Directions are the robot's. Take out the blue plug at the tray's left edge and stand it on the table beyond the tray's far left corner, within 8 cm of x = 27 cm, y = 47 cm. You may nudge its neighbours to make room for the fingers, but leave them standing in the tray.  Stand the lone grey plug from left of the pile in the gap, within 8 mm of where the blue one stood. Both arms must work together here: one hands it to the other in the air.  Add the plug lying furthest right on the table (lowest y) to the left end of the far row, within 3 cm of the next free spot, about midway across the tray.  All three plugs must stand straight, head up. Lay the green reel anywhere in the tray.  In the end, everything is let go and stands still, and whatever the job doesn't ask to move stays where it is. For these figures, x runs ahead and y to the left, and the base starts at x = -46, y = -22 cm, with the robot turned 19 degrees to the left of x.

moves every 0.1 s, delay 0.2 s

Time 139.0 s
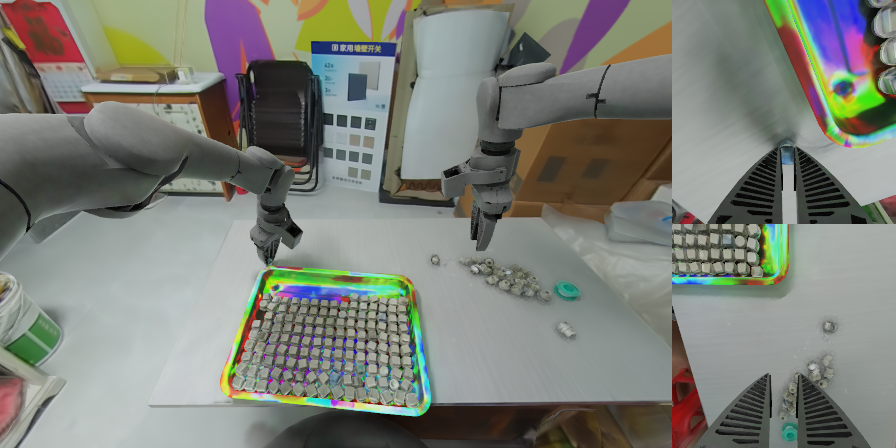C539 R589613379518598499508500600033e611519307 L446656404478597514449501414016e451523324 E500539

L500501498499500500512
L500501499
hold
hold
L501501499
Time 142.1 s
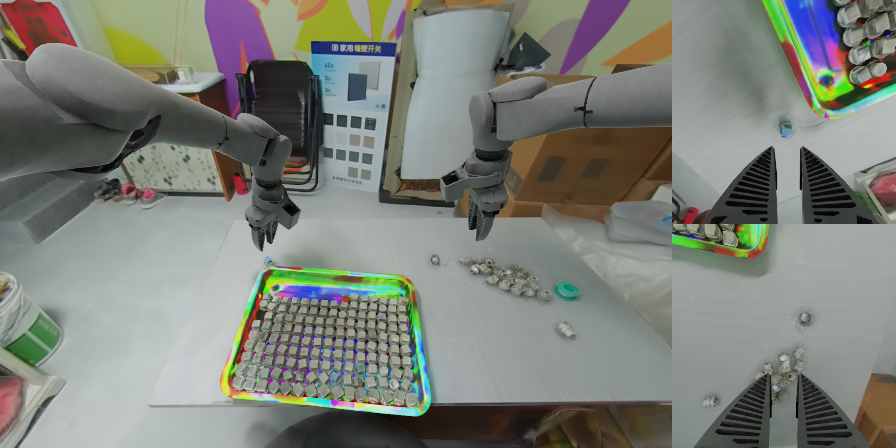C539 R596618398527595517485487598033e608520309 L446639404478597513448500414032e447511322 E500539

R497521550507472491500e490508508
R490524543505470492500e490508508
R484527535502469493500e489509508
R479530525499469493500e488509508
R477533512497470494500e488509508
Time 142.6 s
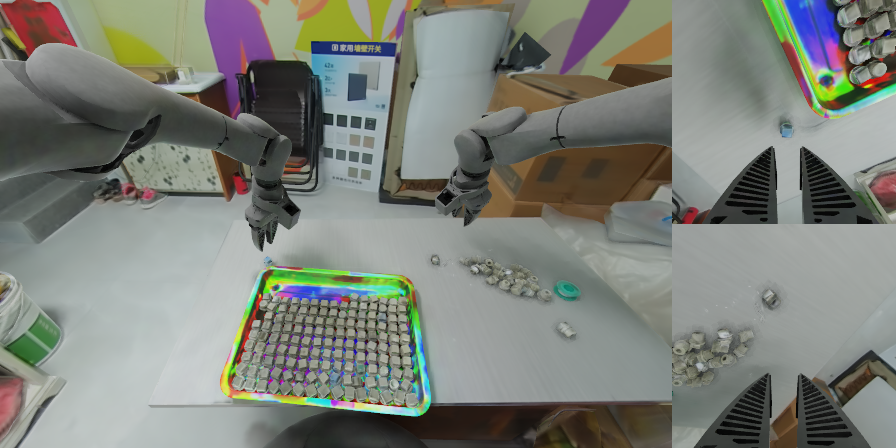C539 R595627423526587542438482576033e604523312 L446639404478597513448500414032e447511322 E500539

R476535501495471495500e489508507
R479535491492473496500e489508506
R483534483491477496500e489508506
R488531478490480497500e491507505
R491528476490483498500e492507504
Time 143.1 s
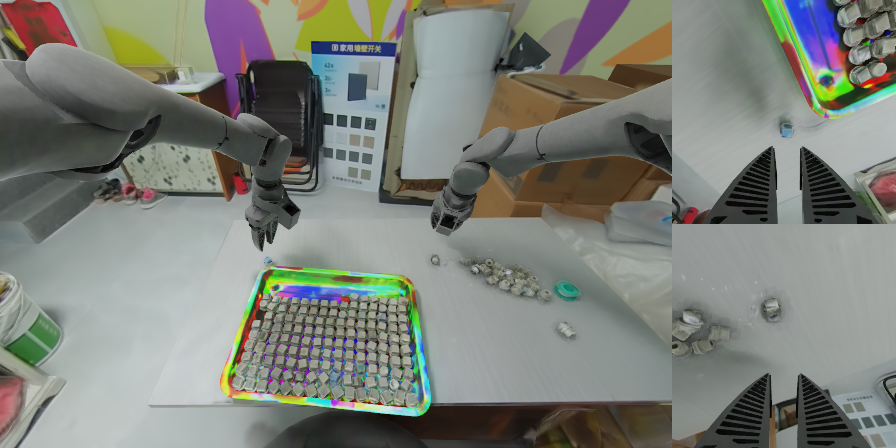C539 R586641425513589544410492542033e599527315 L446639404478597513448500414032e447511322 E500539

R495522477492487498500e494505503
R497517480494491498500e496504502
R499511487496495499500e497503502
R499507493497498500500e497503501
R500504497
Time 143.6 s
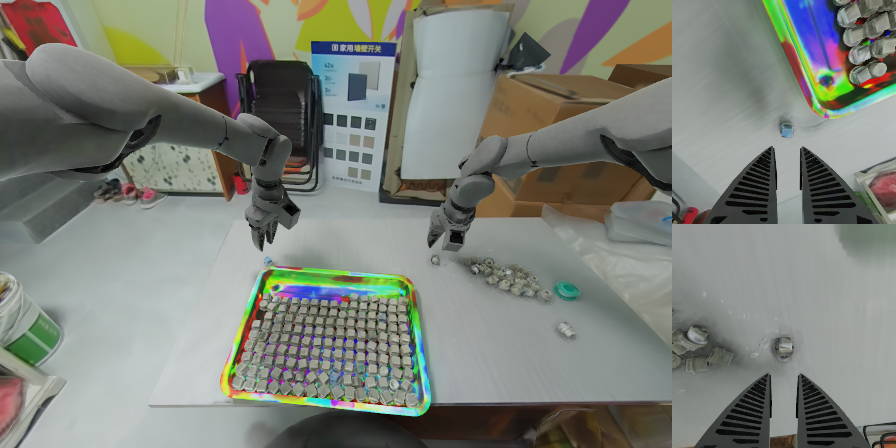C539 R582651415507593535402499520033e596529317 L446639404478597513448500414032e447511322 E500539

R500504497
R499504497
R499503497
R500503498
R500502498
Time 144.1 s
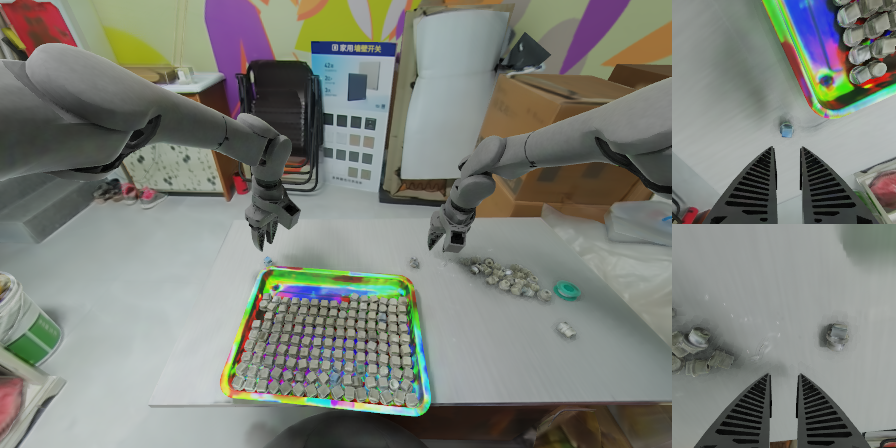C539 R583651415507594534402500520033e595529317 L446639404478597513448500414032e447511322 E500539

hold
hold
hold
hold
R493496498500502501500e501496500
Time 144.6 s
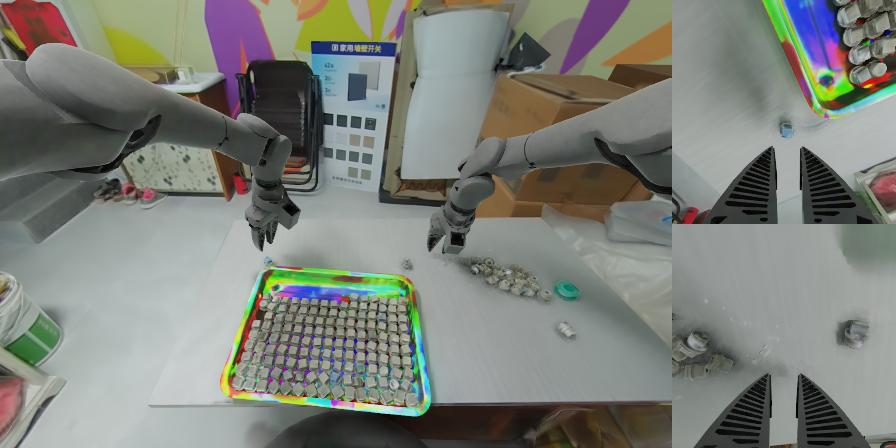C539 R582652414506594534402500520033e595528317 L446639404478597513448500414032e447511322 E500539

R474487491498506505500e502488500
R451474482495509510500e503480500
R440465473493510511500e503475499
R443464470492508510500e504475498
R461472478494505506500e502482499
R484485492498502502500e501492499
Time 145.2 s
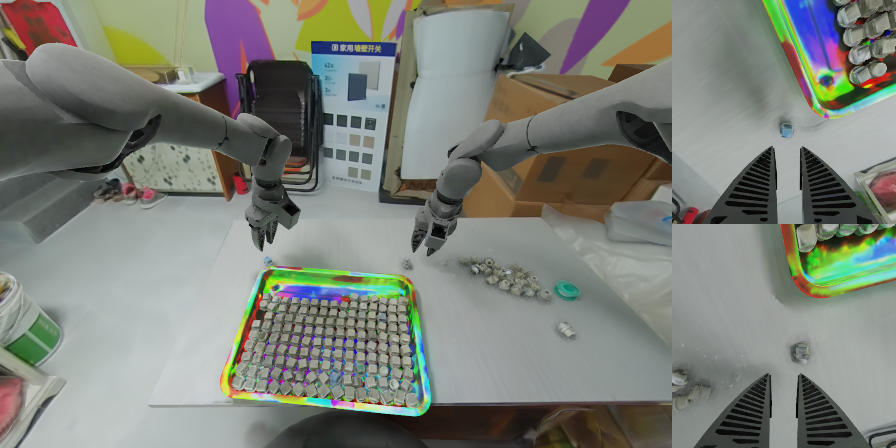C539 R563643403498597524406490533033e596522316 L446639404478597513448500414032e447511322 E500539

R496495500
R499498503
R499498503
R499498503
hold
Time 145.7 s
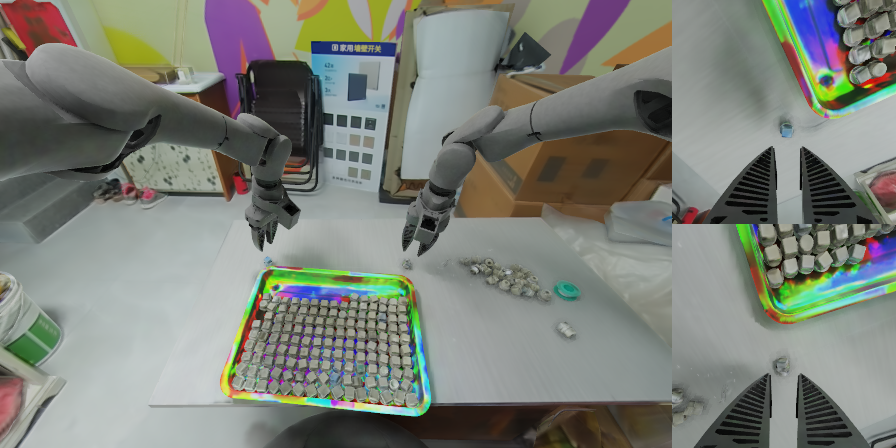C539 R557638399495598520408488536033e597519316 L446639404478597513448500414032e447511322 E500539

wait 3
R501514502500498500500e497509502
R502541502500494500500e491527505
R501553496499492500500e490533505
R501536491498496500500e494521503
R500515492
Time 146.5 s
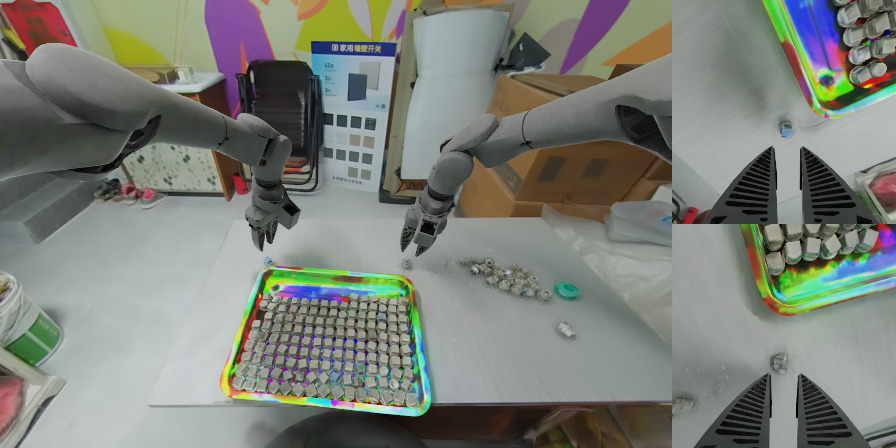C539 R557648402494597522405487530033e595523317 L446639404478597513448500414032e447511322 E500539

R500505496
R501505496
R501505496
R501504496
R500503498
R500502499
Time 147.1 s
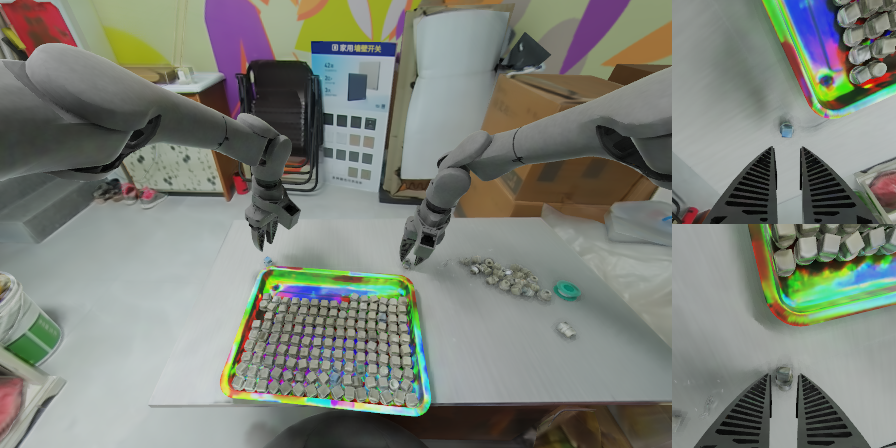C539 R557651400494598521405488529033e594527318 L446639404478597513448500414032e447511322 E500539

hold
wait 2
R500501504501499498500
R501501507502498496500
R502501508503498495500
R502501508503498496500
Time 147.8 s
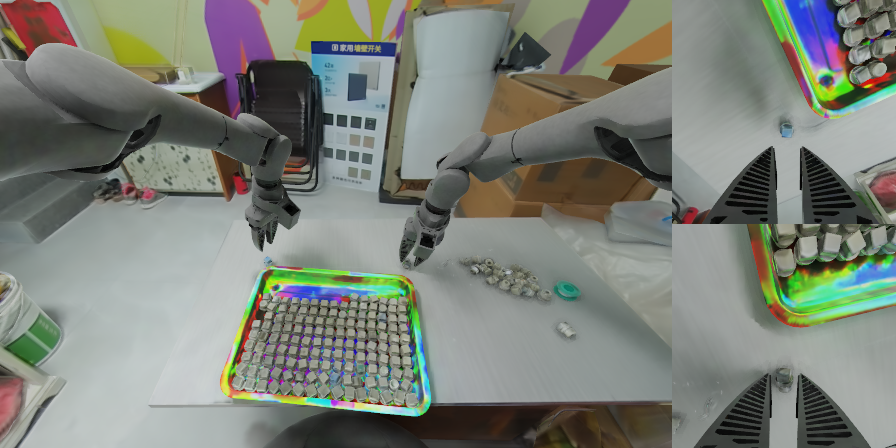C539 R557651401495597522405489528033e593527318 L446639404478597513448500414032e447511322 E500539

R501500507503498496500
R502500507503498496500
R501499506502498497500
R501498506502498498500
R502498506502499497500
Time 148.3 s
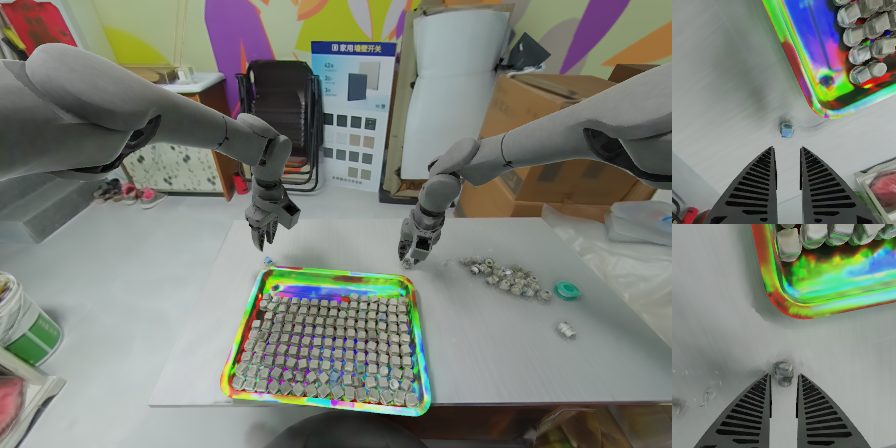C539 R557652404500597526404493526033e591527319 L446639404478597513448500414032e447511322 E500539

R501498506502499497500
R501498506502499498500
R502498505502498498500
R501498505502499498500
R500498506502499498500
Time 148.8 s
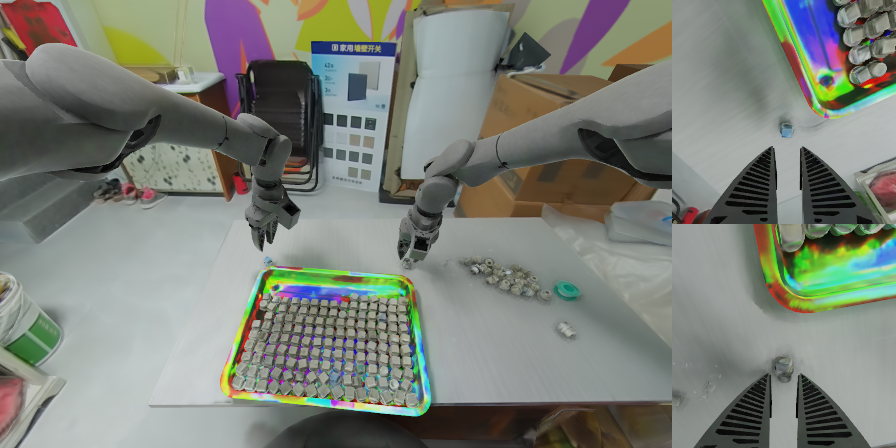C539 R558653405503596528403496524033e590527319 L446639404478597513448500414032e447511322 E500539

R501498506502499498500
R501498505502499498500
R501499504502499498500
R501498505502498497500
R502498505501498497500
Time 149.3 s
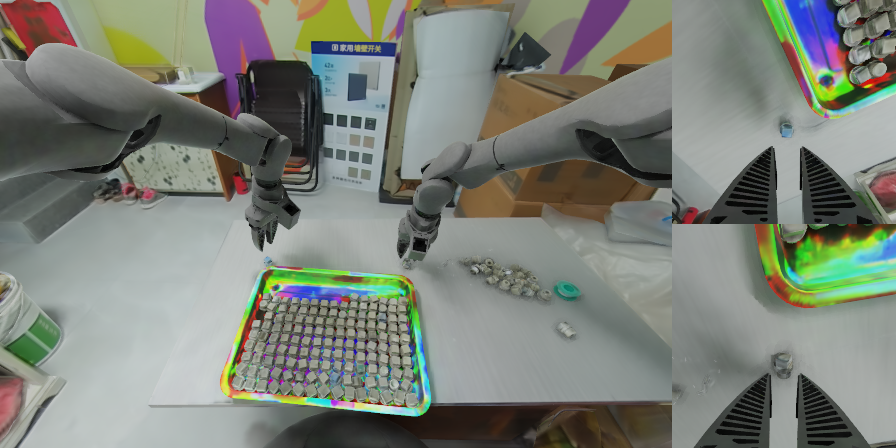C539 R558653407505595531403497524033e590527319 L446639404478597513448500414032e447511322 E500539

R501498505
R502499504501499498500
R501500502
hold
hold
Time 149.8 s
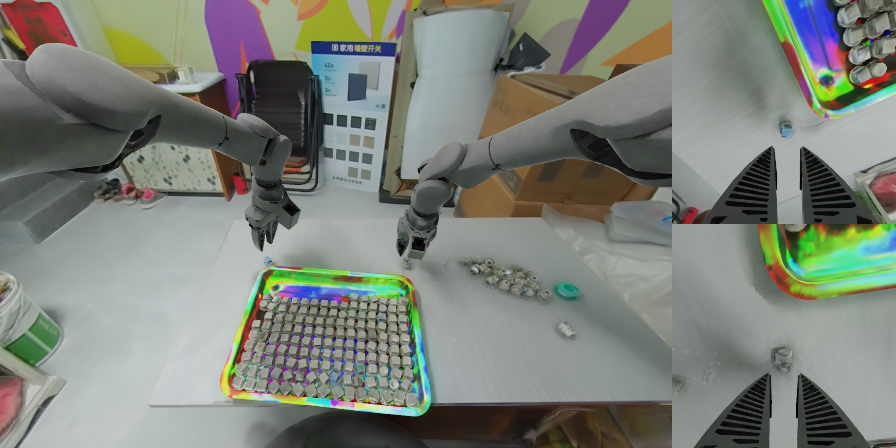C539 R558652408507594533402499522033e589526320 L446639404478597513448500414032e447511322 E500539

hold
hold
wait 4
R499506499501500500500
R499514498
R499518497
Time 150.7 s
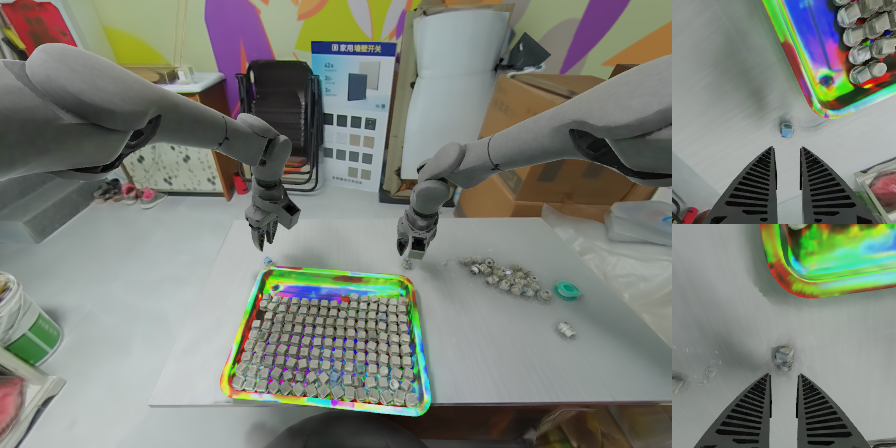C539 R558652409507594534402500522033e588527320 L446639404478597513448500414032e447511322 E500539

R500513499
R500508501
R500505501
R500505500
R500505500
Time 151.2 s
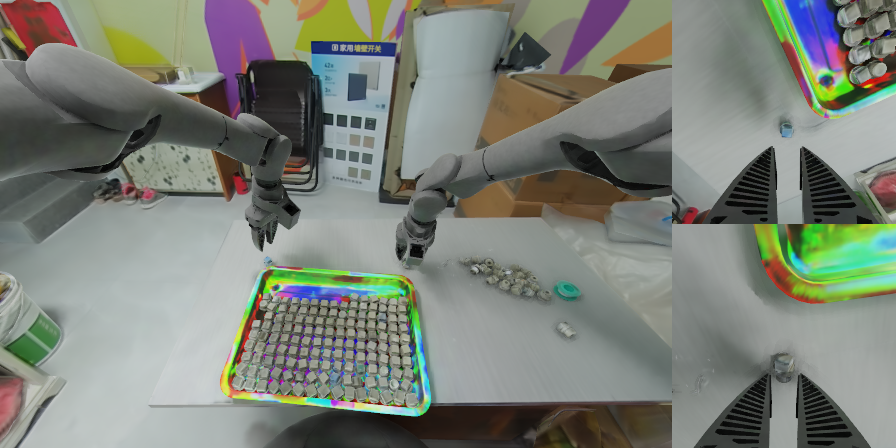C539 R558657409507594534402500522033e588530320 L446639404478597513448500414032e447511322 E500539

R500505500
R500505500
R500505500
R499505500
R499505500
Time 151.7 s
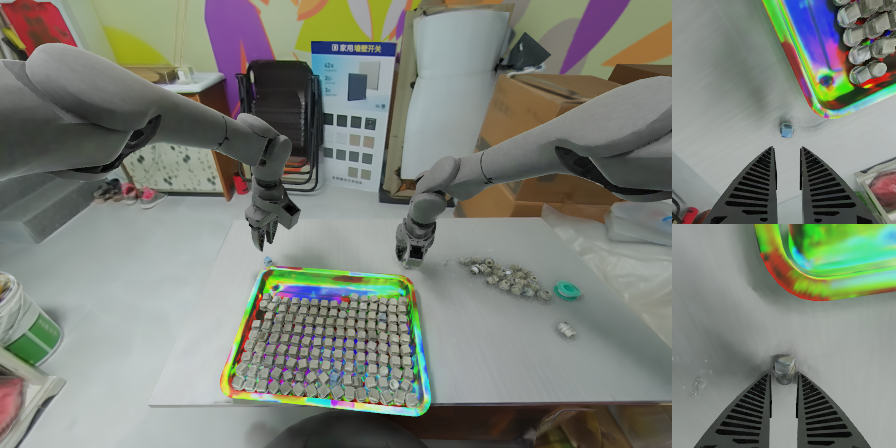C539 R558659409507594534402500522033e587531320 L446639404478597513448500414032e447511322 E500539

R499505500
R499504500
R499502499
R499503500
R499503500
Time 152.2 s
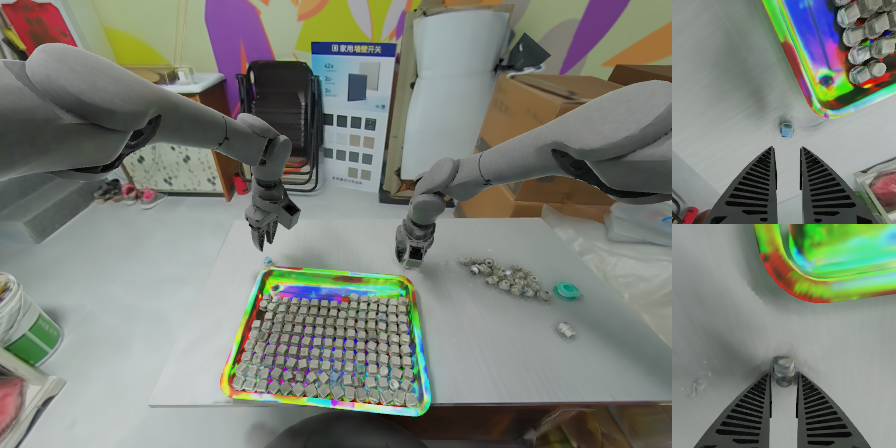C539 R558659409508594534402500522033e587532320 L446639405478597513448500414032e447511323 E500539

R499502500
R499502500
R499502500
R499502500500500500495
R499502500500500500495
R499502500500500500490
R500501499500500500490
R500501499500500500490
R500501499500500500490
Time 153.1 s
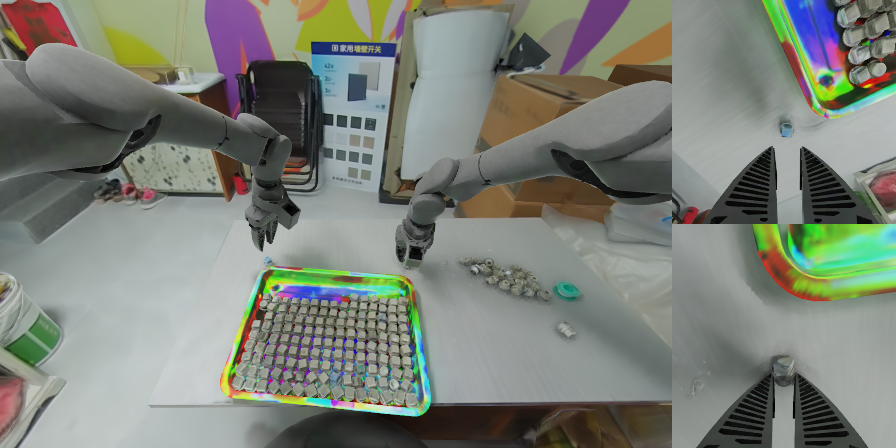C539 R558659410507594534402500522021e587532320 L446639405478597513448500414032e447511322 E500539

R500501500500500500495
R501501499500500500495
R501495499500500500495
R500489499499500500505
R501473502
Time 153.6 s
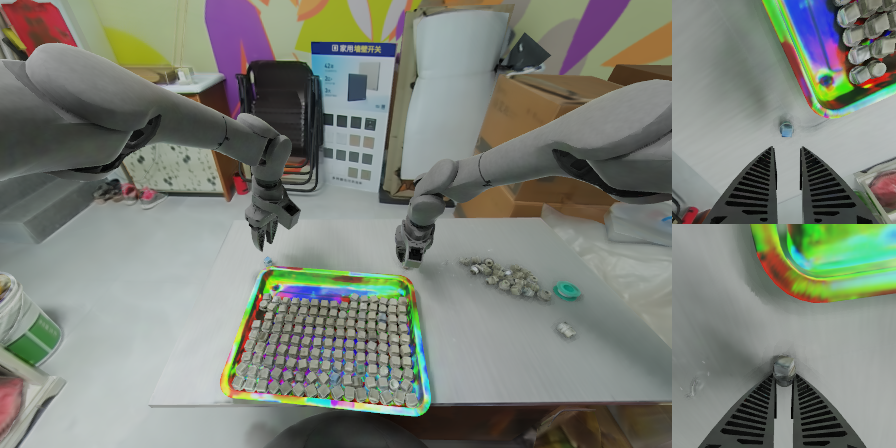C539 R558659409507594534402500521020e588530320 L446639405478597513448500414032e447511323 E500539

R500462502
R499450504
R499443504
R499461504
R498484504
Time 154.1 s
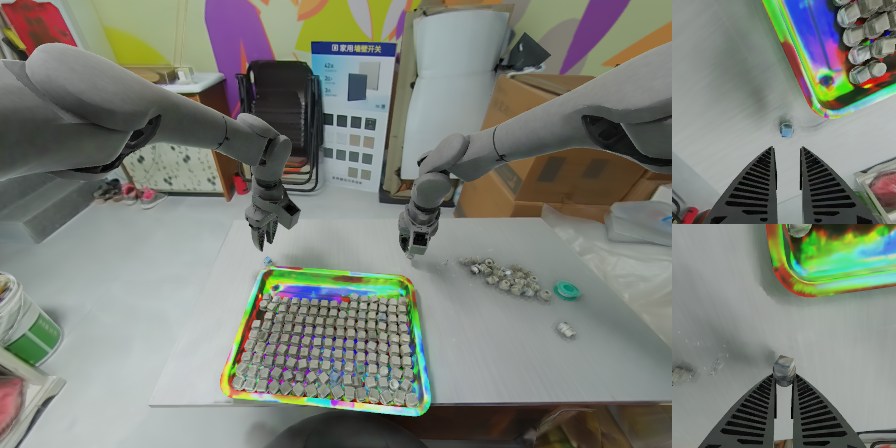C539 R559641409508594533402501521020e590521319 L446639404478597513448500414032e447511322 E500539

R498498501
hold
R500500500
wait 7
R503500499500503501500e503500499
R510500492498510506500e513502495
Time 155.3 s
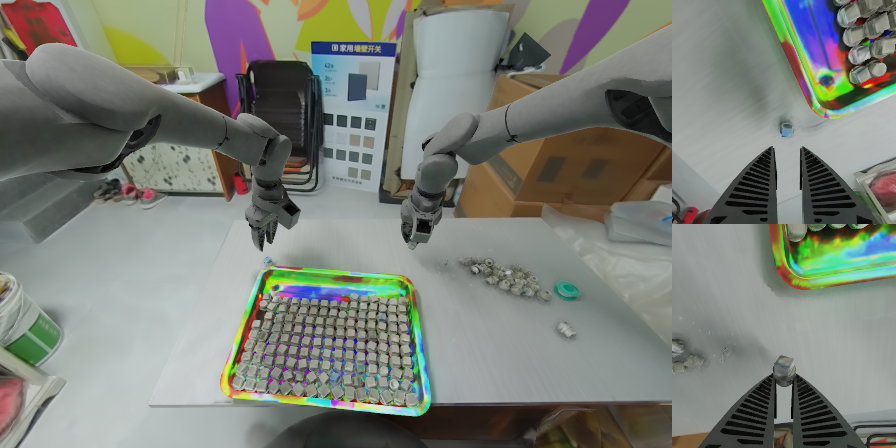C539 R559638409508594534402500522020e593517318 L446639404478597513448500414032e447511322 E500539

R518500484495520512500e526506489
R526498476491530517500e537510482
R530496469489536522500e544513474
R530493463487538525500e549514466
R527486462486538527500e548516461
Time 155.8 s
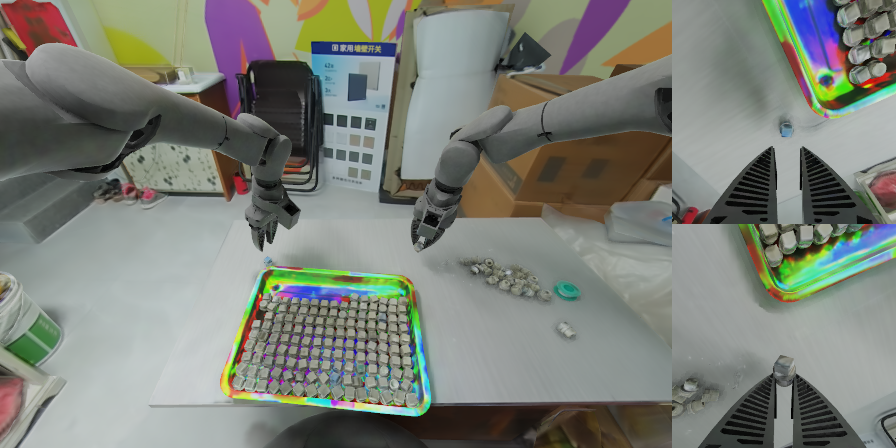C539 R565635400495597522420483557020e605520311 L446639404478597513448500414032e447511322 E500539

R522479465486536527500e543517457
R518475468487532526500e537516457
R515475473489527524500e529514460
R512478480492520519500e521511468
R509486488495512512500e512508480
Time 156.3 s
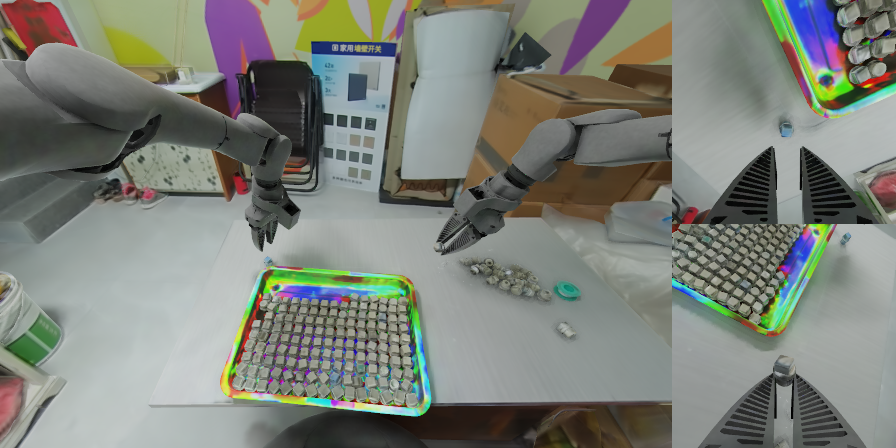C539 R572624385462592513471475592020e623525295 L446639404478597513448500414032e447511323 E500539

R505496494497505505500e504504492
R502502497
R500504498
R500504498
R500503498
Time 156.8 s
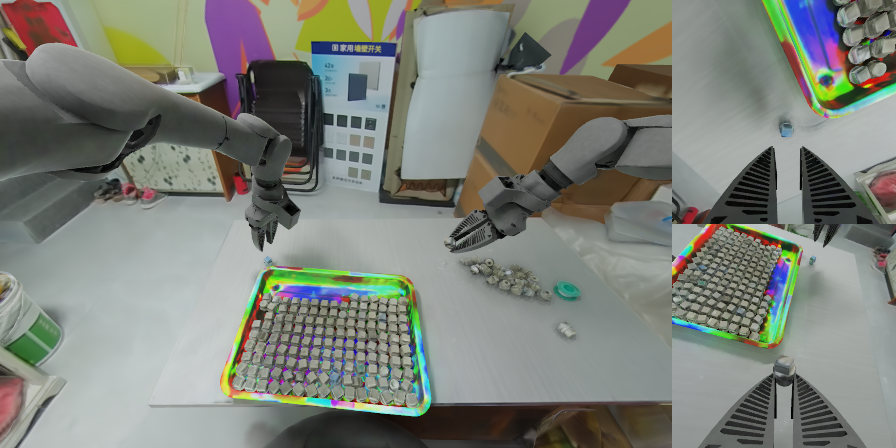C539 R575618381451586515489477597020e628528286 L446639404478597513448500414032e447511323 E500539

R500502499
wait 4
L504501503501502500500e500499500
L515500509504506500500e501496500
L532497518508512500500e503491499
L552494524512518499500e506487499
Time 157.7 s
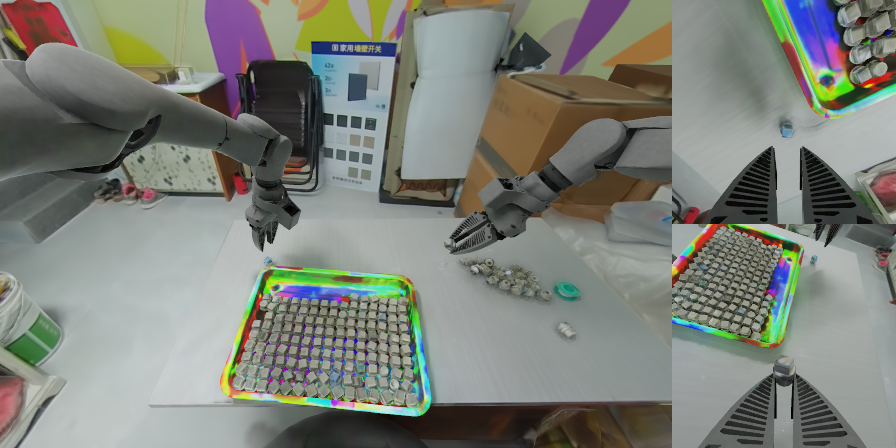C539 R575619381451586514489478597020e628528286 L448639406479596516446502416032e448510322 E500539

L572489525516523498500e508484498
L590483520518528496500e508481497
L609477511518532494500e509480496
L623470496518535492500e510480495
L631466476518536489500e510479494
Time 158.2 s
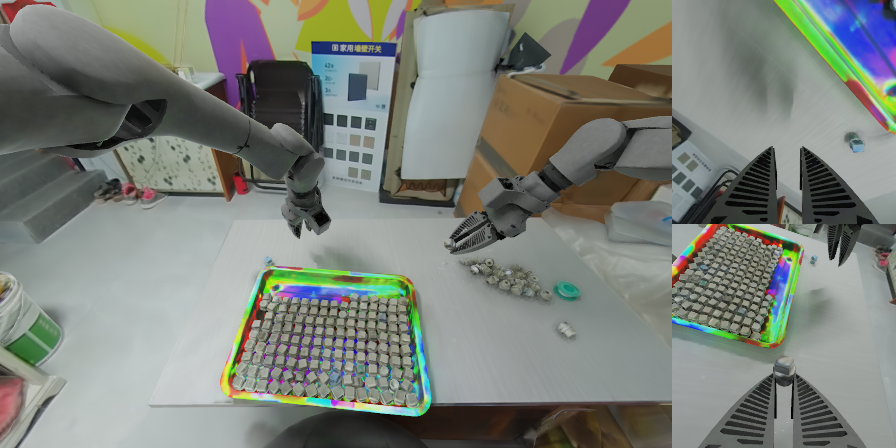C539 R575619381451586514489478597020e628528286 L486633417497588548417525450032e451503321 E500539

L630462455516537487500e510479494
L622460438513535487500e509481493
L605462428511532488500e508484494
L585466427508528489500e507487495
L561474437505521491500e505489496
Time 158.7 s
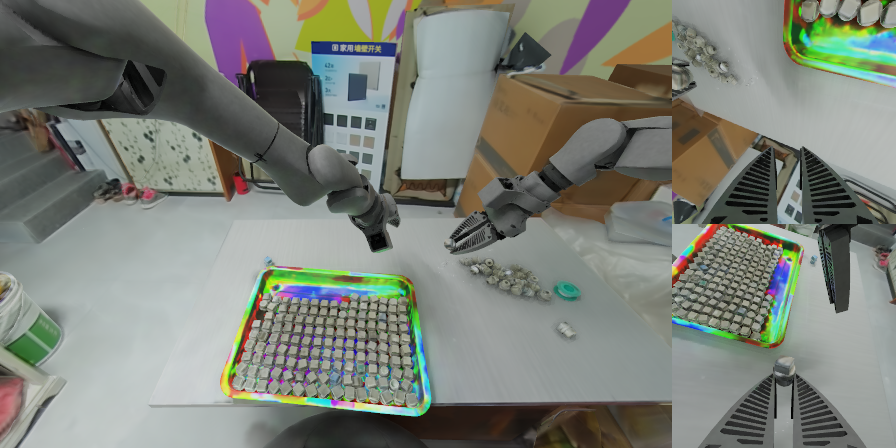C539 R575619381451586514489478597020e628528286 L548614395548568556414549515032e455494318 E500539

L536483460503513494500e503494498
L515493483501505497500e502497499
L504497496
hold
hold
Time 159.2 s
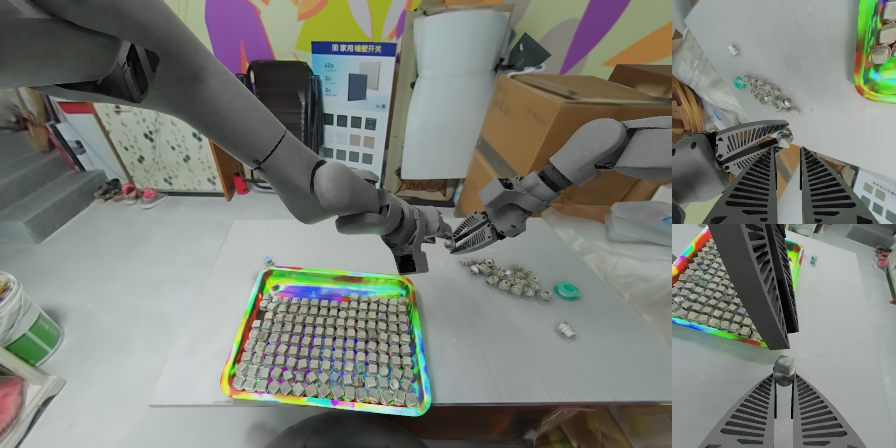C539 R575619381451586514489478597020e628528286 L565606377564560547424555534032e457491316 E500539

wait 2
L503503501501502501500
L505505502502503501500
L506506502502503501500
L506507500501503502500
L506507499501503502500
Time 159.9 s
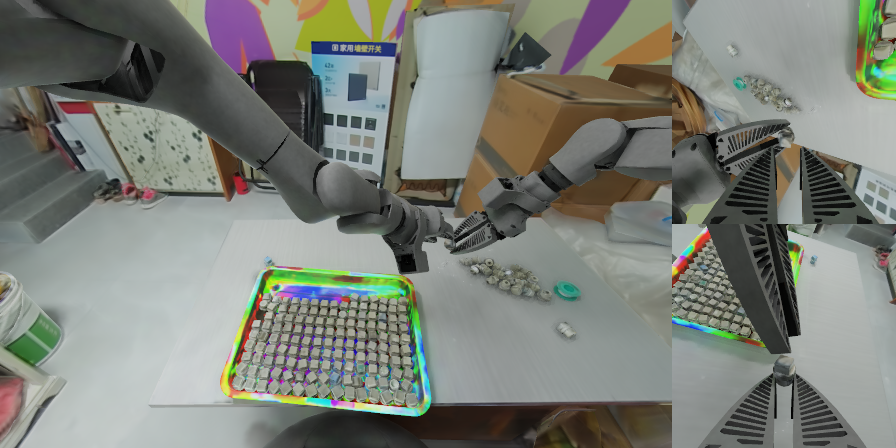C539 R575619381451586514489478597020e628528286 L566607378565560547424554537032e459491316 E500539

L505506500502503501500
L504506500502502501500
L503504500
L503504501
L502505502
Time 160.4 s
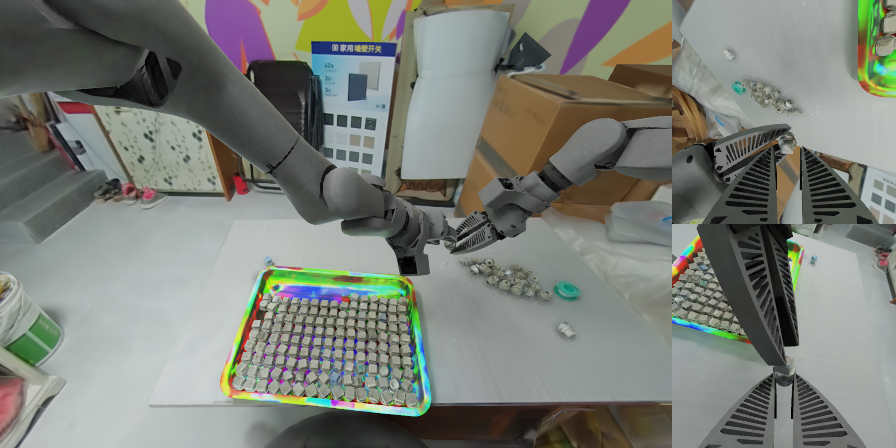C539 R575619381451586514489478597020e628528286 L569609378566560546425551541032e461492317 E500539

L502505501
L502504500
L502504501
L502504502
L502503501
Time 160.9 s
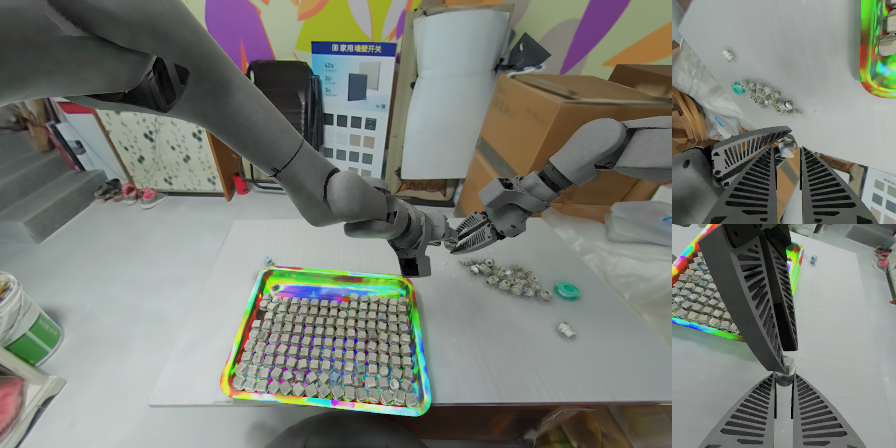C539 R575619381451586514489478597020e628528286 L569610378565560546424551541032e463494317 E500539

L502503500
L502504500
L502504500
L502503500
L503503501
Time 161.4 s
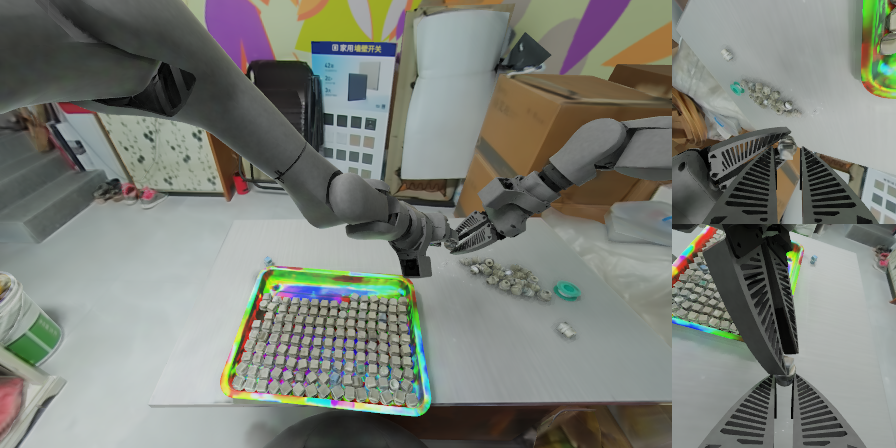C539 R575619381451586514489478597020e628528286 L570611379565560546424551541032e463495317 E500539

L503503501
L502504500
L502503500
L501502500500501500495
L501502500500501500495
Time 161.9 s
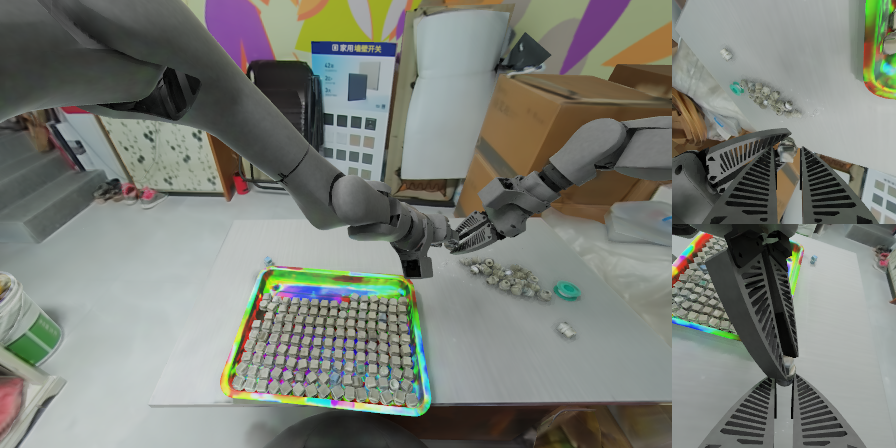C539 R575619381451586514489478597020e628528286 L571612379565560547424551541032e464495317 E500539

L501502499499501500492
L500502499499501500492
L500501500500500500492
L501501500500500500492
L500501500500500500493
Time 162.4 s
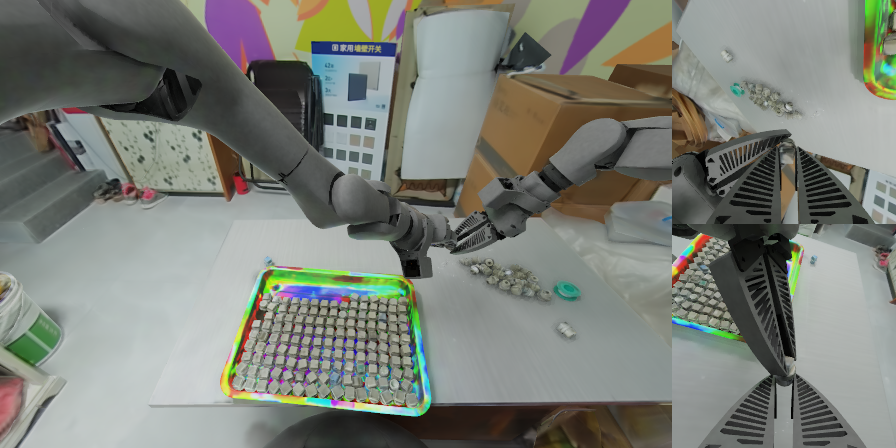C539 R575619381451586514489478597020e628528286 L571612379566560546425551541017e464496317 E500539

L500501500500500500493
L500501500500500500495
L500501500500500500495
L500501500500500500506
hold
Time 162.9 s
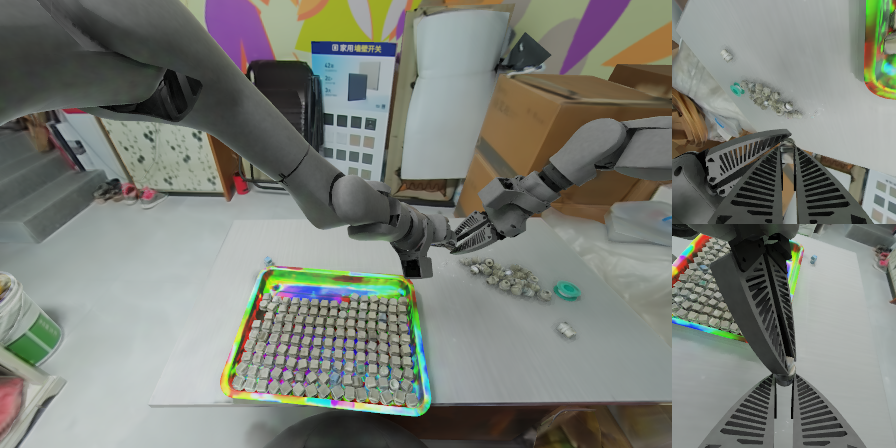C539 R575619381451586514489478597020e628528286 L571612379566560546425551541016e464496317 E500539

hold
hold
R500501501500500500515
R500501501500500500515
R500501500500500500510
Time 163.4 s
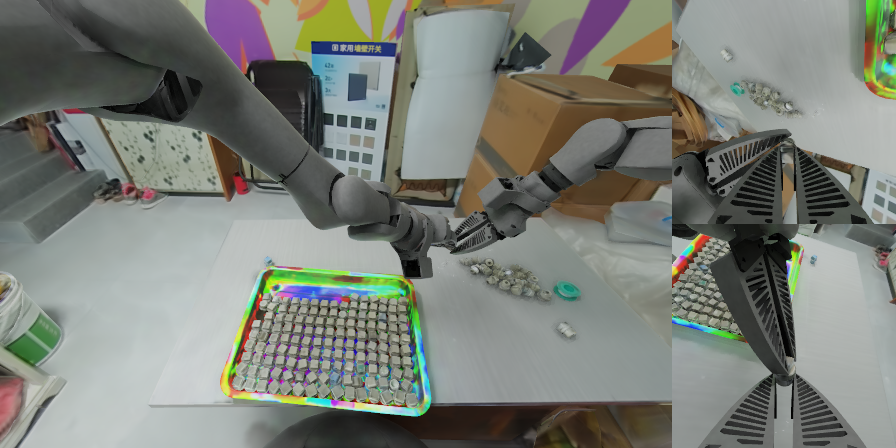C539 R575619381451586514489478597024e628528286 L571612379566560546425551541016e464496317 E500539

hold
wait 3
R504494500
R507487498
R511480498
R513477499
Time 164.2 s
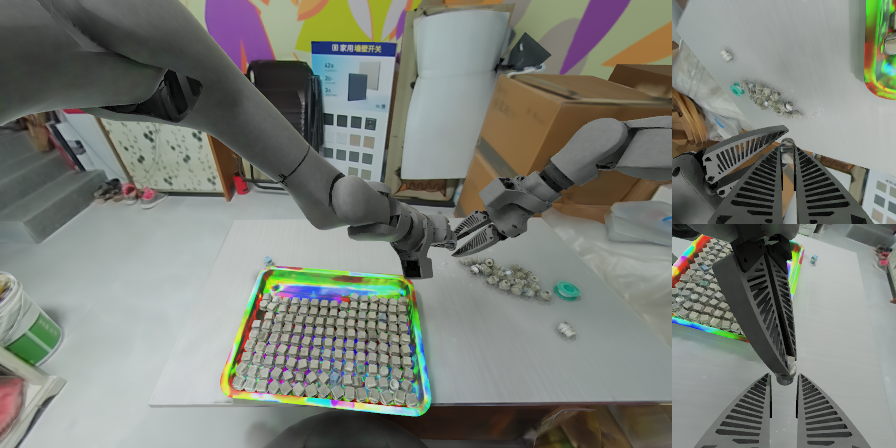C539 R575618380451586514489478597033e628528286 L571612379566560546425551541016e464496318 E500539

R509485501
R504493502
R501498501
hold
hold
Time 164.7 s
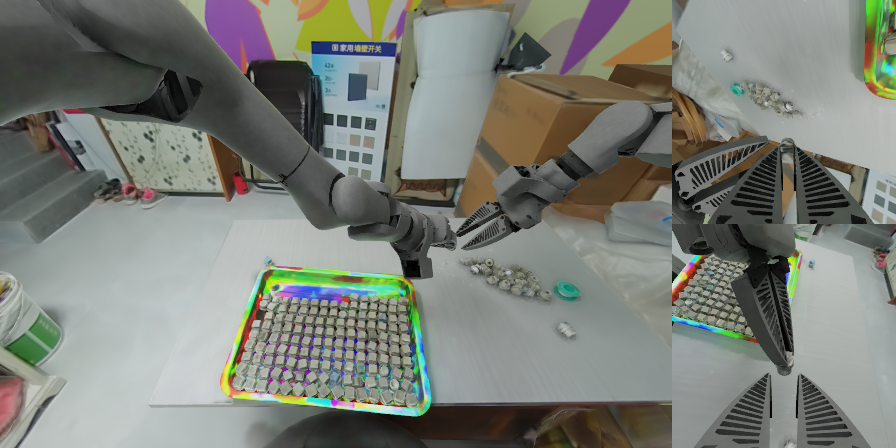C539 R579612380451586514489478597033e629526284 L571612379566560546425551541016e464496318 E500539

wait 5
L497500504499498500500e499499500
L487499515499493500500e497498501
L473498530497486500500e493497501
L457497542496479500500e489495501
L442497549495474500500e486494501
L426500549493469500500e484493500
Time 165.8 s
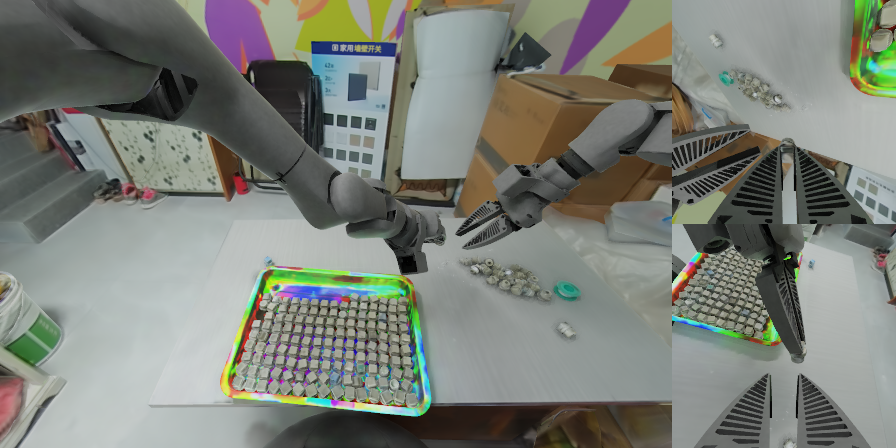C539 R579611380451586514489478597033e629526284 L561613389557562554419552525016e461495318 E500539

L411505543490465500500e481493500
L399509531488462501500e480493499
L391514516486461502500e479492499
L390517496485461502500e478493498
L393519476483461502500e478493498
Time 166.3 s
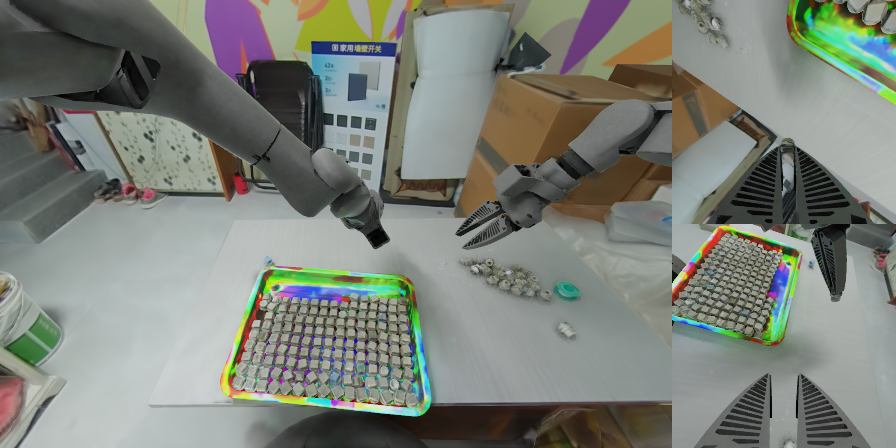C539 R579611380451586514489478597033e629526284 L514618405516575564421549463016e453492317 E500539

L402519458481462502500e479494497
L415517444480464502500e480494497
L430513434480468502500e481495496
L446509431481471501500e482495496
L461504434483475500500e484496496
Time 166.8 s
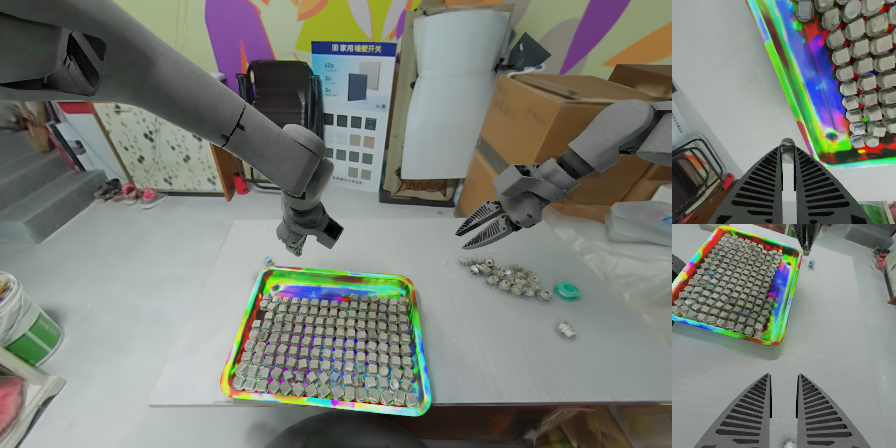C539 R579611380451586514489478597033e629526284 L467629381479592532463523410015e444489316 E500539

L474501443486480500500e486496497
L484498457489486500500e490497497
L492498474493492499500e494498498
L498498490498497499500e497498499
L500499498
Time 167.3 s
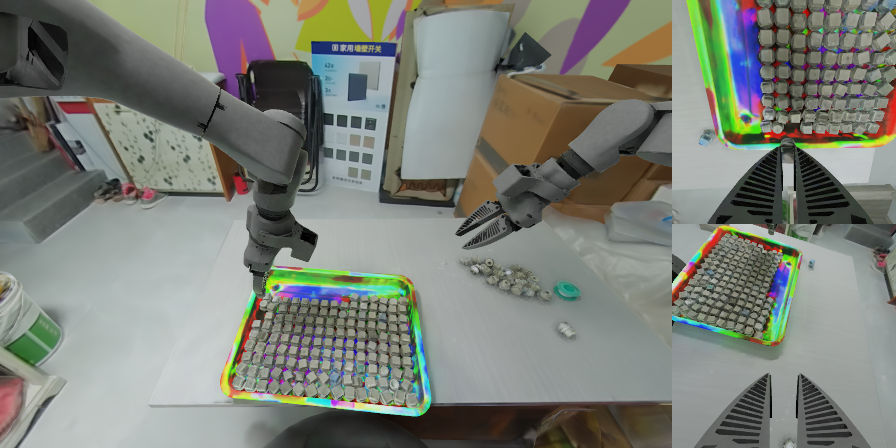C539 R579611380451586514489478597033e629526284 L455630356473596504492501400015e438488314 E500539

hold
hold
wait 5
L500506500
L499512500
L497517499
